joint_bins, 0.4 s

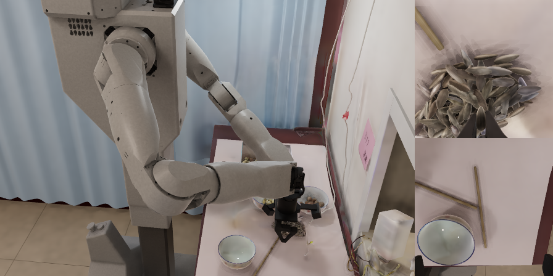R joints -62 -63 90 101 -140 -43 -59, 502 -298 285, 0 1 -100, -1 -100 -1, 89. L joints 35 13 -68 -57 -54 -10 67, 534 -11 50, -2 0 -100, -57 82 1, 7. Torso joints -63. Base. Head 0 62. Camera 390 -1318 1314, -10 82 -56, 99 13 0

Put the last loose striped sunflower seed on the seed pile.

128 128 128 128 128 128 128 252 128 125 127 136 127 126 123 15 128 128 128 128 128 128
